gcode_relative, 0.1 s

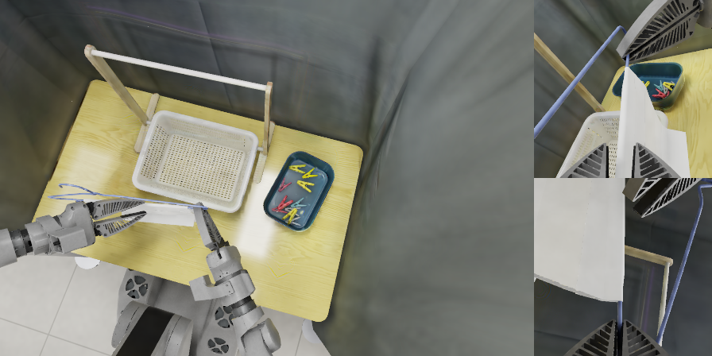R 377 -97 335, 74 68 -2, -15 19 97, 3. L 335 49 323, 57 -63 -53, -81 -35 -47, 22. Camera 299 -293 1247, 21 6 -97, 29 -96 0

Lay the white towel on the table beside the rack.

T1 G91 G1 X0.0 Y0.0 Z0.0 A0.0 B0.0 C0.0 S0.0
T2 G91 G1 X1.4 Y-0.6 Z-3.0 A0.0 B0.0 C0.0 S21.4
